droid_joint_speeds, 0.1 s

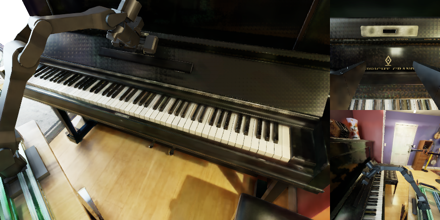R joints 4 130 120 -38 -13 -13, 595 86 168, 63 27 -73, 39 -92 -1, 86. Camera 166 -548 550, 45 55 -71, 73 -68 -6

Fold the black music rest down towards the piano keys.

[0.00, 0.00, -0.08, 0.07, 0.00, 0.00, 0.00]
